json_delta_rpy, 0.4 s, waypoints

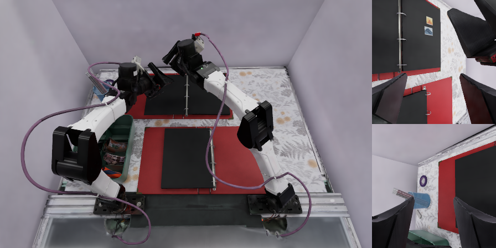R 540 102 264, 85 39 -35, 0 -67 -74, 56. L 444 125 223, 74 -53 -42, -1 -63 78, 80. Camera -128 21 852, 52 2 -86, 0 -100 -2

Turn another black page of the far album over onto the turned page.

{"right": {"position": {"x": 3.0, "y": -1.3, "z": -19.0}, "rotation": {"roll": -1.6, "pitch": 1.6, "yaw": -0.9}}, "left": {"position": {"x": 0.2, "y": 0.3, "z": -0.1}, "rotation": {"roll": -0.4, "pitch": -0.1, "yaw": 0.2}, "grip": 0.87}}
